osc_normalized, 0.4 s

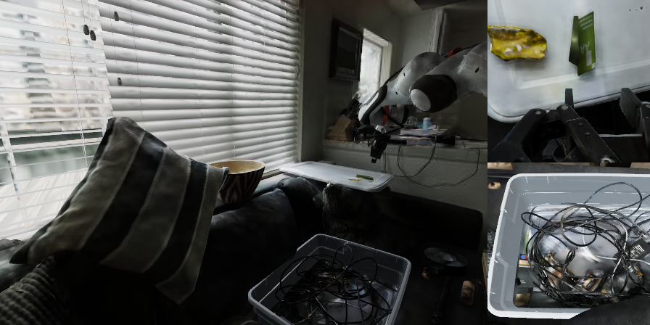R 525 -643 155, 18 -27 -95, -15 -96 25, 50. Camera 221 693 415, 66 -72 -21, -74 -67 -3

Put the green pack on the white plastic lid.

[0.003, 0.000, 0.005, 0.000, 0.000, 0.000, -0.15]
